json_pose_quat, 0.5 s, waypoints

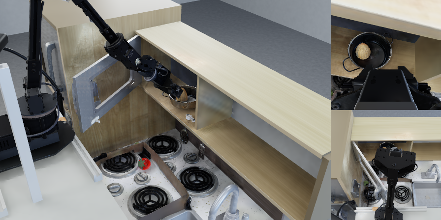R 349 -44 316, 71 -2 -71, 13 -98 17, 36. Camera -126 -764 810, 45 71 -54, 85 -53 0
{"arm": {"position": [0.349, -0.044, 0.316], "rotation": [0.052, 0.919, 0.092, 0.380], "gripper": 0.036}}

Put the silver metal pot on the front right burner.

{"arm": {"position": [0.400, -0.056, 0.303], "rotation": [-0.095, 0.899, -0.034, 0.427], "gripper": 0.034}}
